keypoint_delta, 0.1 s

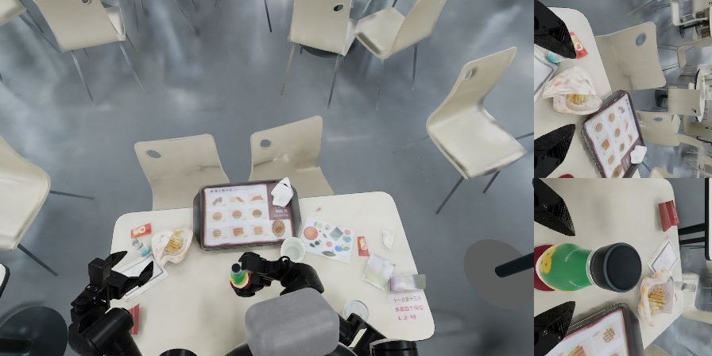R -112 1239 239, -70 71 8, 12 0 99, 92. L -415 1104 277, 29 58 76, 94 -1 -34, 92. Camera 1325, 0 89 46, 100 0 0

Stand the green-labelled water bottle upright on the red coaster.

R504498500500500499500500499
